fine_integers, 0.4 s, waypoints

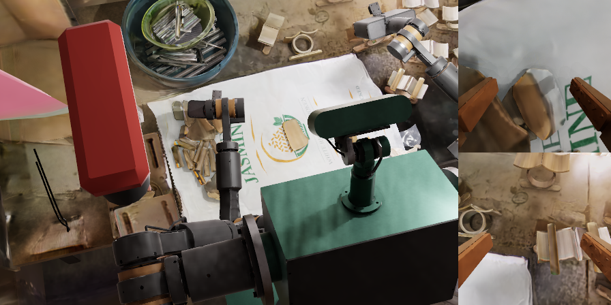R 656 -330 163, 62 8 -78, 12 -99 0, 72. L 533 153 47, 40 -15 -91, -30 -95 2, 60. Camera -146 279 1524, 34 -8 -94, -23 -97 0
65593,-32968,16339,-29211,-1703,-10184,7200,53324,15262,4698,29520,-4451,6479,6016

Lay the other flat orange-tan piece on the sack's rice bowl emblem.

65578,-32968,16313,-29213,-1703,-10178,7175,52784,14775,2777,30946,93,6936,5999
